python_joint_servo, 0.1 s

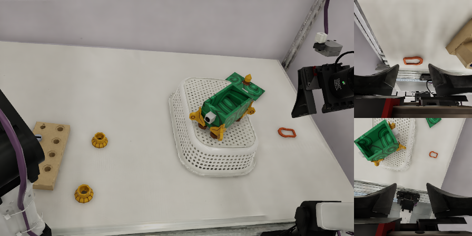R joints -5 61 80 -73 -9 -12, 220 -301 267, 57 10 -82, 18 -98 0, 90. L joints 41 86 48 -51 0 34, 142 455 29, 1 1 -100, 12 -99 -1, 90. Camera -249 190 731, 66 -24 -71, -15 -97 19
right.servo_j([-0.088, 1.070, 1.390, -1.283, -0.158, -0.210])
right.gripper.move(0.090)
left.servo_j([0.713, 1.499, 0.838, -0.890, -0.005, 0.590])
left.gripper.move(0.090)

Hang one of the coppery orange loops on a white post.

right.servo_j([-0.087, 1.071, 1.392, -1.289, -0.156, -0.217])
right.gripper.move(0.091)
left.servo_j([0.719, 1.529, 0.804, -0.831, -0.009, 0.588])
left.gripper.move(0.091)
